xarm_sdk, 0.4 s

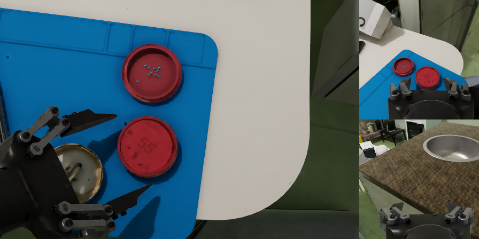R 296 -441 236, 74 32 -59, 40 -92 0, 90. L 226 242 32, 34 -64 -69, -88 -47 0, 69. Camera 167 188 715, 13 1 -99, 2 -100 -1
right.set_servo_cartesian([295.6, -441.1, 235.8, 179.8, -53.7, 23.4])
right.set_gripper_position(850)
left.set_servo_cartesian([225.7, 241.8, 32.2, 179.7, -46.7, -61.7])
left.set_gripper_position(654)

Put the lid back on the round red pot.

left.set_servo_cartesian([228.4, 235.2, 32.7, 179.8, -46.9, -64.3])
left.set_gripper_position(660)
